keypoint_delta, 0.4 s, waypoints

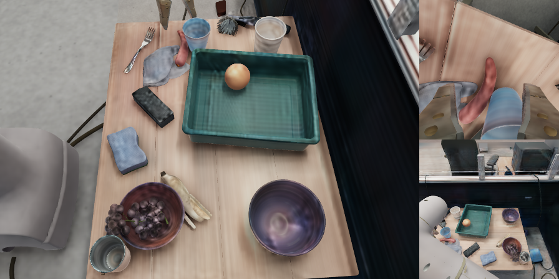R -95 667 746, 11 96 -25, 91 0 42, 78. Camera 724, 0 89 45, 100 0 0

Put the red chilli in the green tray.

R502521495537499517464499483
